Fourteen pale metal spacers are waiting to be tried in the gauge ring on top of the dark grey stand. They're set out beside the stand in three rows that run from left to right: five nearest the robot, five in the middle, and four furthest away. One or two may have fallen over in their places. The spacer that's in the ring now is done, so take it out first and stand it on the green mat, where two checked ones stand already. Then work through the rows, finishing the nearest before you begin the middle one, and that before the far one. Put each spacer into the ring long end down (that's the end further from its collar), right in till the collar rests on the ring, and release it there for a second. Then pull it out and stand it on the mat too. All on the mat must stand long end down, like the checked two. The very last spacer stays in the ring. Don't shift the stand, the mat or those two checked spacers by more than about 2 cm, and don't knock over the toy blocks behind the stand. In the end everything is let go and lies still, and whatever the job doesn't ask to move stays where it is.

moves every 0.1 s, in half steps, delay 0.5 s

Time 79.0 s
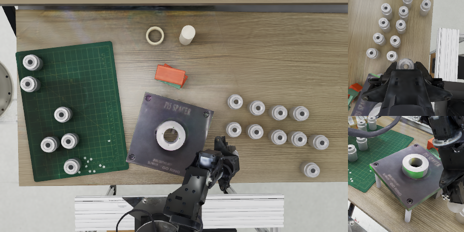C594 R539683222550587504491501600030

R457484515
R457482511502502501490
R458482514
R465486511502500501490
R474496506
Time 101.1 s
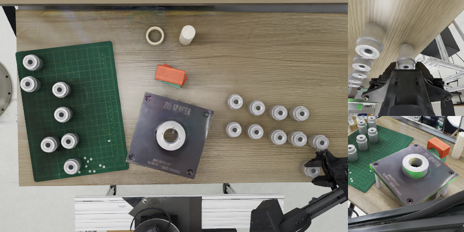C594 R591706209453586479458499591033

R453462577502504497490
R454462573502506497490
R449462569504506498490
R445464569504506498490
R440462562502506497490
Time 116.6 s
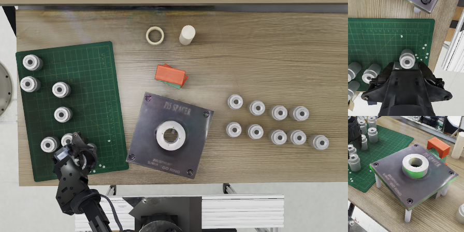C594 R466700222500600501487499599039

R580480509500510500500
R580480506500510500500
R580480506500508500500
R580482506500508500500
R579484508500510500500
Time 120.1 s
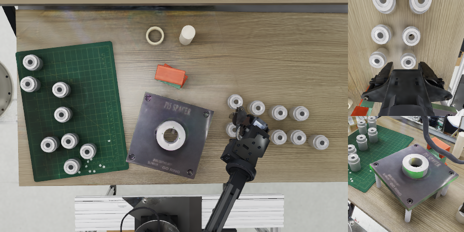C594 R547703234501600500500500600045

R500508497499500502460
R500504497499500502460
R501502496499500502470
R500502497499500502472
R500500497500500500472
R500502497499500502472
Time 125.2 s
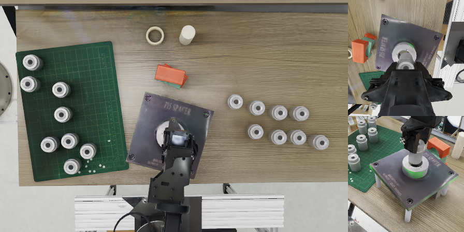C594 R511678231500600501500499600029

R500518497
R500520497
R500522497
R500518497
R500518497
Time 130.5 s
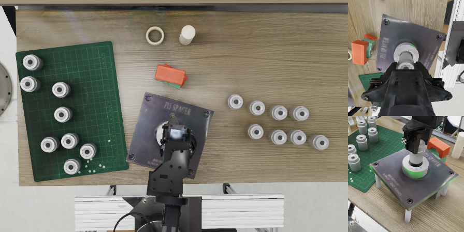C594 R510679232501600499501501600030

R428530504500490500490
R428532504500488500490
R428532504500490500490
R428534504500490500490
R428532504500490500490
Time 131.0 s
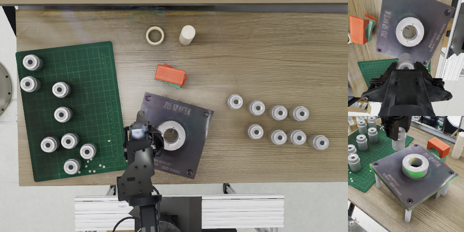C594 R495679234501600502498498600030

R428532504500490500490
R426530506502490501490
R435538507502492501490
R449542505502494501490
R465530504
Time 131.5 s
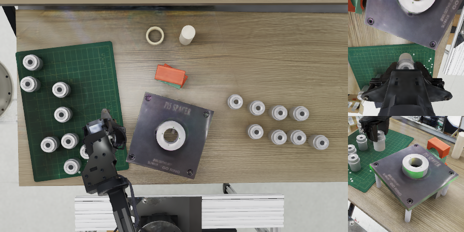C594 R479689234502600498493502600030

R480528503
R489528505
R495528504
R497524500
R499518502
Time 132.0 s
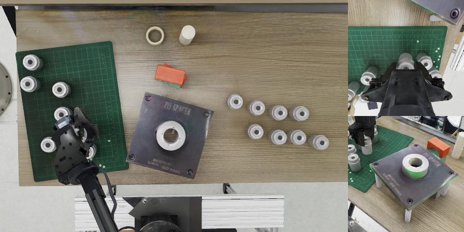C594 R467699234503600496488504599030

R497516500
R496514502
R496514502
R498512503
R496510502
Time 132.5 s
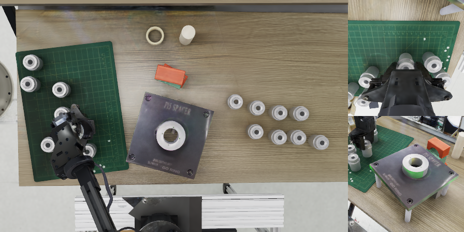C594 R464704236502600499487501599030

R496504502
hold
R496500502
R498500503
R498500503
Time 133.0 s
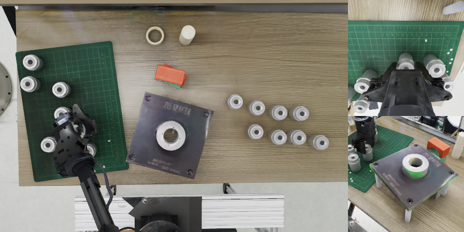C594 R464707236502600499487501599030

R496500502
hold
R499500502502500501514
R499500502500500500510
R498500503500500500508
hold
R502502497
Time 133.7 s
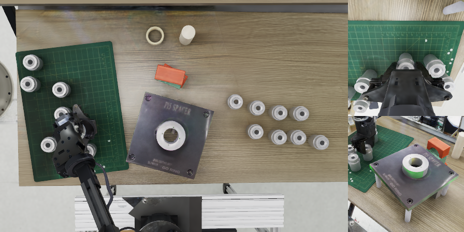C594 R464707236502600499487501599030

R502502497
R500472507502502501500
R497444515506502505500
R512434511506502505500
R524432508506502505500
R549450504503502502505
R566462504503504502505
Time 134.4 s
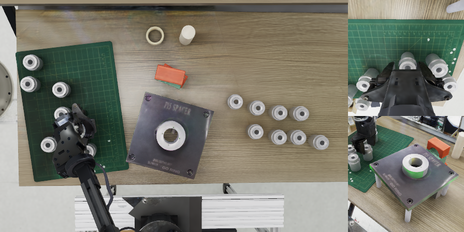C594 R464707236501600501487499599039

R578470502502506501500
R582472500502506501500
R583474499502508501500
R581474497502508501500
R581474497500508500500
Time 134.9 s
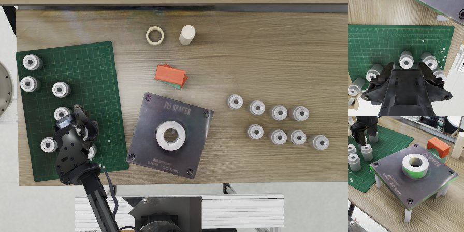C594 R468696237500600503487497599042

R580476496499508502500
R581480495500508503500
R582482493500508500500
R584488494500508500500
R584492494500506500500
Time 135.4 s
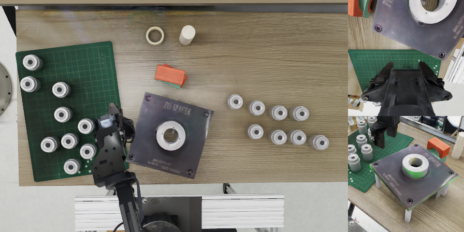C594 R486691237500600503489497599044

R585496493500508500500
R583496491500508500500
R583496491500508500500
R582498493500508500500
R582504493500508500500
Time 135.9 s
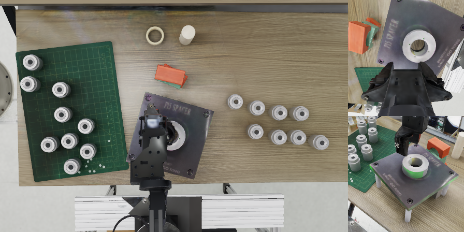C594 R504688237500600502491498600044

R580512492499508502500
R581516495500508500500
R579518493499508502500
R581518495502508501500
R581520495502508501500
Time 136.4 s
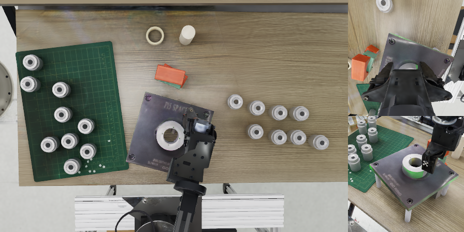C594 R522688234501600501493499600044

R581520495500506500500
R578518495500506500500
R554512495
R546512494
R545514496501502498500
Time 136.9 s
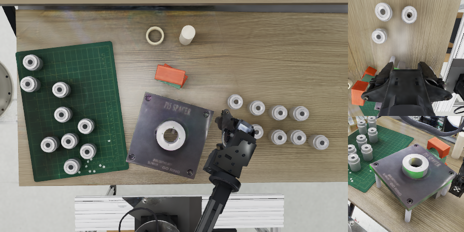C594 R539692233500600499496501600044

R545514496
R538512496
R525514496
R517516497
R511514498
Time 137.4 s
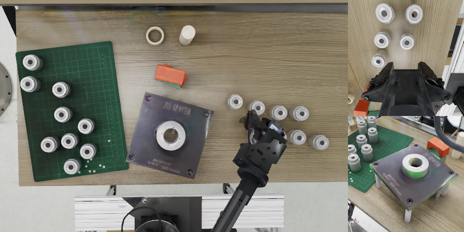C594 R552696233499600498499502600044

R510514497
R510514497
R508514496
R510512497
R508506496
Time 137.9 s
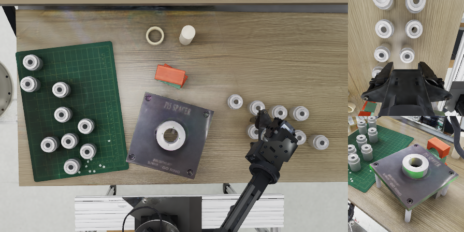C594 R557700233499600498500502600044

R508502496
R507500498
R505500496
R507500498
R507498498
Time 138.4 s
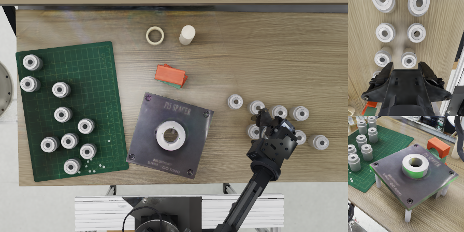C594 R559703233500600499500501600044

R504498498
hold
hold
hold
hold
R499516494
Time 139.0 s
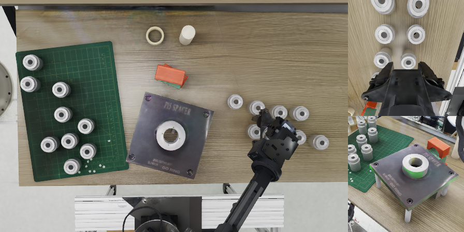C594 R559703233501600499500501600044

R498534486
R497532488
R496522492
R497510498499502502460
R497506498499502502460
R498504499499502502471
R497504498498502503472
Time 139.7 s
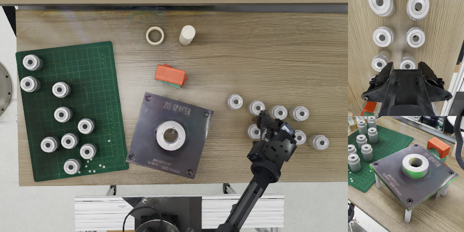C594 R560706232502600501499499600044

R497502498499502502472
R497504498
R502482507503500500490
R510460517508498493490
R502438514506500495490
R490422507
R470420510506498495490
R451432509508498493490
R435444504504498495490
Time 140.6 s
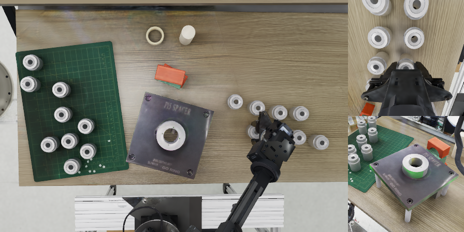C594 R560707232502600500500500600030

R429446505
R429448502
R430448504504496498490
R430448504504496498490
R429450502504496498490
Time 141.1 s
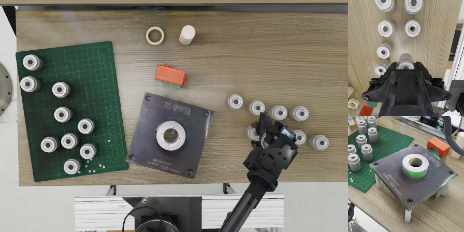C594 R555695232502600502502498600030

R426452503505496496490
R427454501505496496490
R426456500504494498490
R428458500504494498490
R450470501504494498490
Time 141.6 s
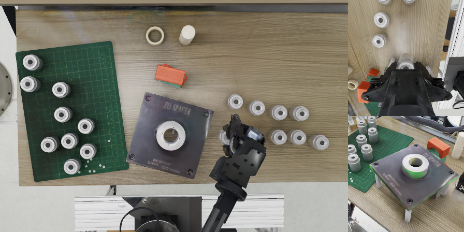C594 R539686231500600500502500600030

R458474499504494498490
R460474498
R457472498
R464474498
R473486500
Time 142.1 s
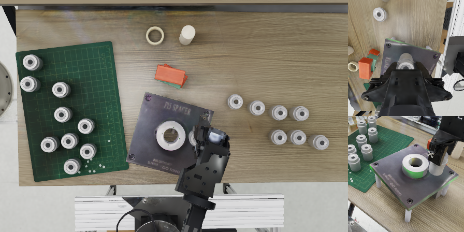C594 R523679232500600501502499600030

R480494500
R484496501
R486500499
R486500499
R490500500
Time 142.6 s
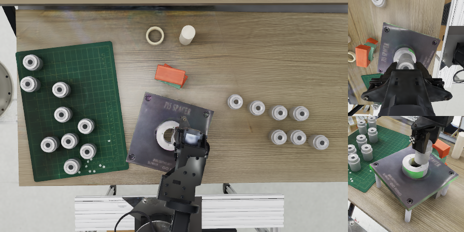C594 R515676231499600500501500600030

R494502501
hold
R500494500
R499490502
R499490502
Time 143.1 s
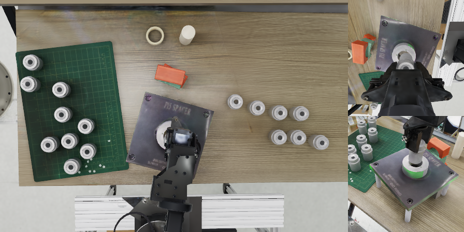C594 R511678231499600499501501600030

R499490502
R499490502
R499492502
R499494502
R499496502
hold
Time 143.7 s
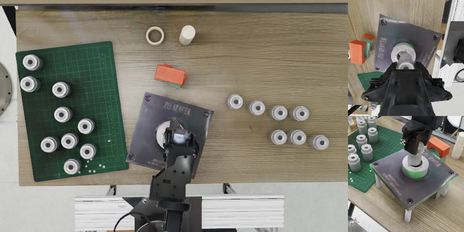C594 R511679230499600499500501600030

hold
hold
R502504501497502500490
R503510500494502501490
R504516498493500500490
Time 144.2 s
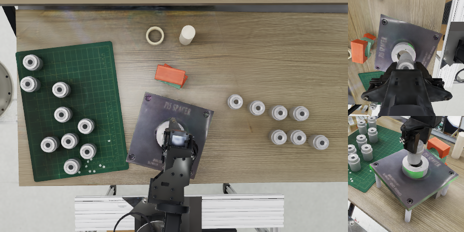C594 R511678230500600500500500600030

R504516498493500500490
R503518500
R501522498
R501520498
R502520497
R501524496
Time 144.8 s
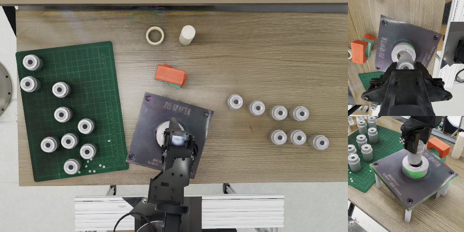C594 R511678230501600500500500600030

R502518497
R501518498
R500522497
R500520497
R501518496
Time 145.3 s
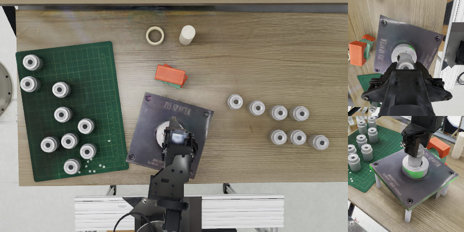C594 R511681231501600501500499600030

R501522496
R501518496
R500518497
R500522497
R501518496
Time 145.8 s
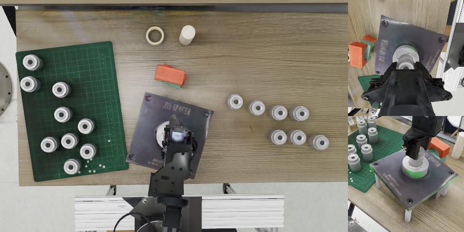C594 R511683232501600502500498600030

R501518496
R501522496
R500518497
R500512497
R499510494493500502490
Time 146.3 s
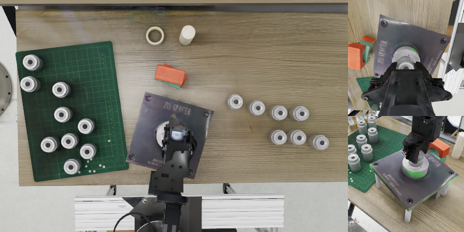C594 R511686232501600501500499600030

R499510494
R499510494
R501508496
R502506497
R501504498
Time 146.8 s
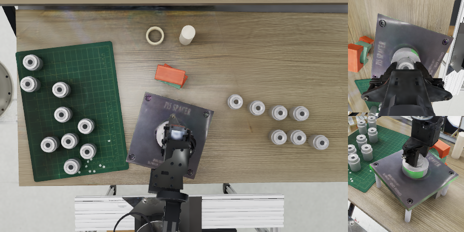C594 R511688232501600501500499600030

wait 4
R500498500500500500516
R499496502500500500516
R500496503500500500514
R500492503
R500492500
R500496497
R500496497
R500494500
R500494500
R500496497
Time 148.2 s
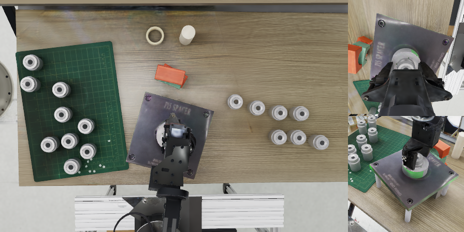C594 R511689232501600499500501600044

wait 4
R500500500500500500460
R499498502500500500460
R500500500500500500470
R500500500500500500470
R500500500500500500470
R502480504506500499490
R504460508508502499490
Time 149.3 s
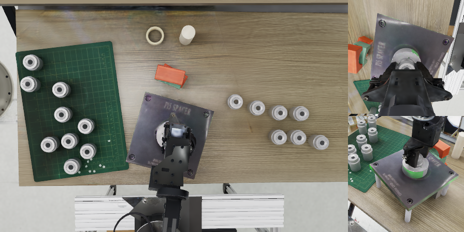C594 R511689232501600499500501600032

R502446504507502500490
R502436504507500500490
R490442507
R479450512
R457480521504496498490
R437506526504494498490
R426520527503490500490
R427526529502488501490
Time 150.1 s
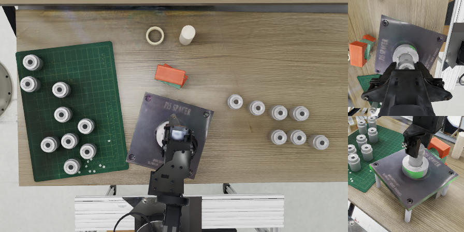C594 R511680232501600499500501600032

R430528528500490500490
R429526530503492500490
R427526529503490500490
R427526529503490500490
R427528529503492500490
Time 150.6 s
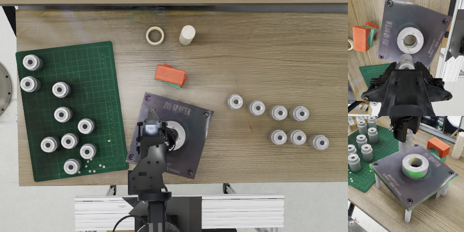C594 R500679235501600499499501600032

R427528529502492501490
R428528527502490501490
R428528527502492501490
R427530526502492501490
R427532526502492501490
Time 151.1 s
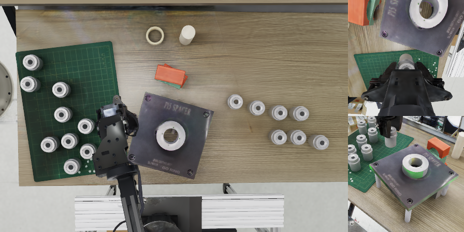C594 R485686240501600498495502600032

R446542520502494501490
R465548511
R479542509
R486526505
R492522501
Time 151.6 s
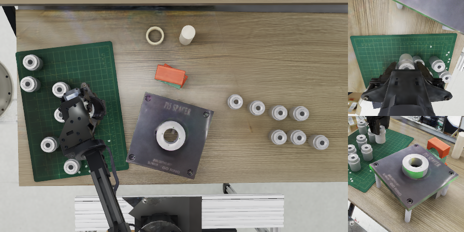C594 R470694246502600497489504599032

R493522502
R495524504
R496520502
R494516501
R494516501
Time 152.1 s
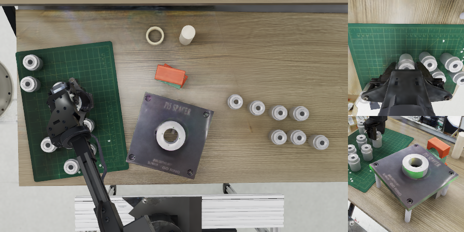C594 R464702249502600497487503599032

R495516504
R495516504
R496510502
R494504501
R494502501
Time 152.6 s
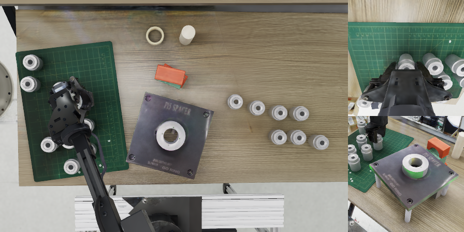C594 R463706250502600498487502599032

R496502502
R496504502
R494506501
R496502502
R496500502
R496500502
hold
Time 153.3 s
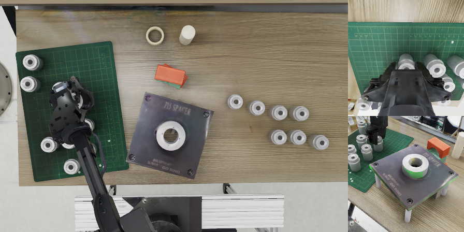C594 R463707250502600499487502599032

hold
hold
hold
R500500500500500500514
R500500500500500500508
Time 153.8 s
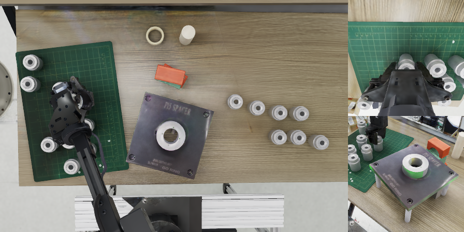C594 R463707250501600500487500599032

R498500499500500500506
hold
hold
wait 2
R503470510503502502500
R503440520509500504500
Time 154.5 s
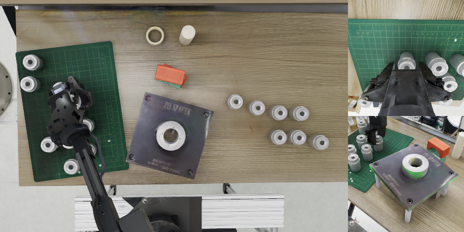C594 R462707250500600501486499599040

R516434512506502502500
R524432505
R550452497504502498505
R569466494504504495505
R579472491501506491500
R581478485499506492500
R579476486500504493500
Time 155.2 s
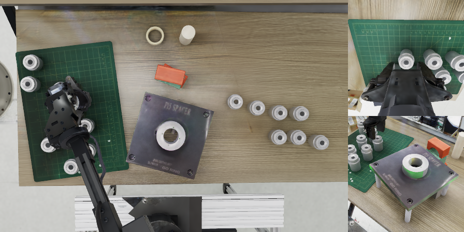C594 R463701250500600501487499599040

R582476486501506491500
R582478486501506491500
R581478485500506493500
R582478483499506492500
R582478483500506490500
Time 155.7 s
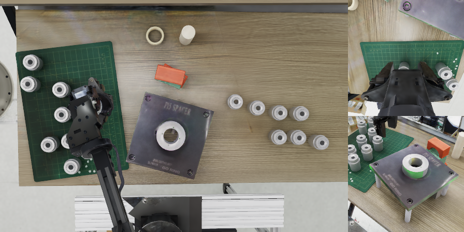C594 R477693249504600504490497599044

R582482483501506491500
R582486483500506493500
R583490481499508492500
R583492481499508492500
R581494480499506492500
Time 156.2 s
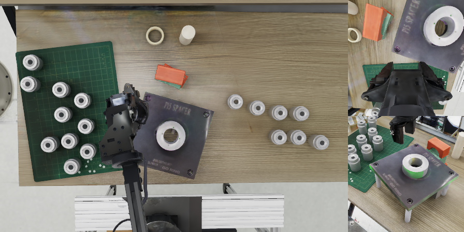C594 R495689246511599503493497600044

R583496479500506490500
R583498479501506491500
R581502480501506491500
R583504481500506493500
R581506480501506496500
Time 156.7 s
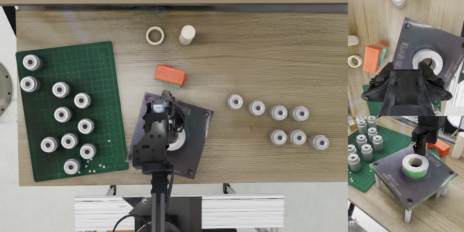C594 R513687242518598502497499600044

R581508480500506497500
R581510477
R583512479
R581512480
R580512479
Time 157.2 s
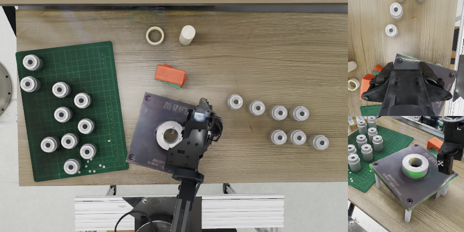C594 R531687239524597501500499600044

R581512480
R581510480
R580512479
R579510481
R570510482
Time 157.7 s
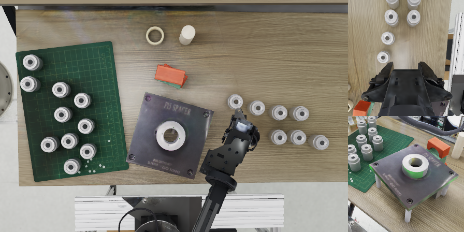C594 R548691233525597499500501600044

R552508486
R540514489
R532518494
R528520493
R525514493
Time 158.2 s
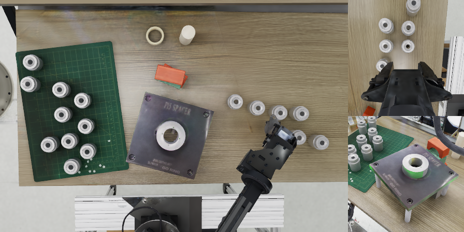C594 R566693230526597498500501600044

R515514496
R510514497
R507514498
R505516496
R505518496
